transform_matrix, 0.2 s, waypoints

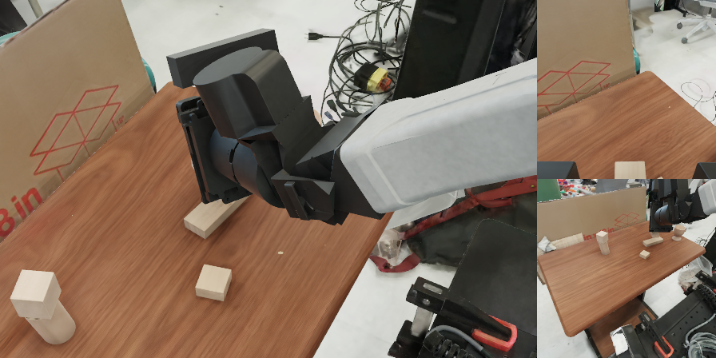R 596 -107 60, 76 -44 -47, -51 -86 -2, 25. Camera 288 292 572, 36 -59 -72, -85 -52 0
matrix: 0.399 -0.507 0.764 0.596 -0.250 -0.862 -0.441 -0.107 0.882 -0.015 -0.471 0.060; gripper: 0.025

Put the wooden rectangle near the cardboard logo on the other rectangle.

matrix: 0.429 -0.514 0.743 0.593 -0.257 -0.858 -0.445 -0.108 0.866 0.000 -0.500 0.033; gripper: 0.018
